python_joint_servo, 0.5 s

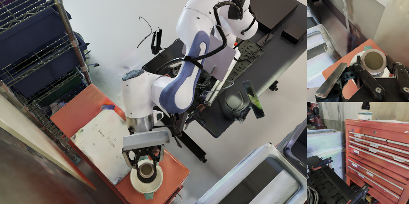R joints -1 26 18 -89 36 141 112, 760 268 145, 36 59 -72, 85 -53 -1, 53. Camera 864 417 1030, -30 -33 -89, -75 66 0
arm.servo_j([-0.014, 0.459, 0.314, -1.547, 0.623, 2.459, 1.959])
arm.gripper.move(0.053)

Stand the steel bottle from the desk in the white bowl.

arm.servo_j([-0.020, 0.522, 0.333, -1.598, 0.683, 2.557, 1.858])
arm.gripper.move(0.012)
